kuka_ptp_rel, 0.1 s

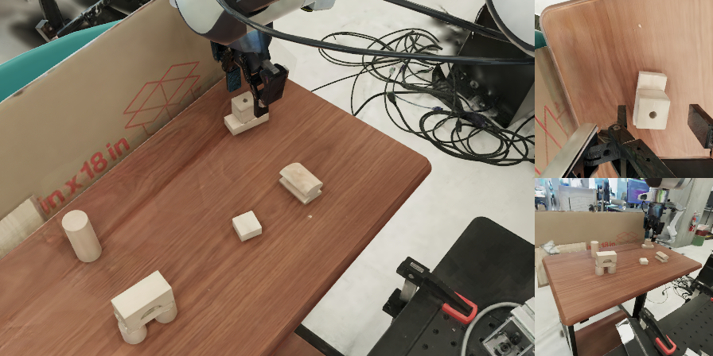R joints -16 42 3 -91 -3 133 -92, 676 -153 53, -1 1 -100, -98 18 1, 60. Camera 199 333 749, 41 -45 -79, -74 -67 0

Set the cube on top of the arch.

PTP_REL {A1 0.00, A2 0.20, A3 0.00, A4 0.13, A5 -0.03, A6 0.04, A7 0.17}
GRIP(59.5)
